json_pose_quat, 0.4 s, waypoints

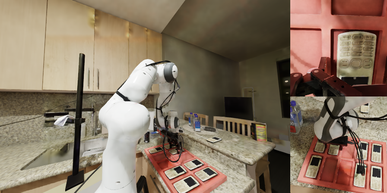R 542 105 28, 0 -1 -100, 29 96 0, 86. Camera -126 -287 467, 65 76 5, 76 -65 -1
{"arm": {"position": [0.542, 0.105, 0.028], "rotation": [0.002, 0.148, 0.989, -0.002], "gripper": 0.086}}

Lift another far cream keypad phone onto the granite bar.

{"arm": {"rotation": [0.002, 0.148, 0.989, -0.003], "gripper": 0.046}}
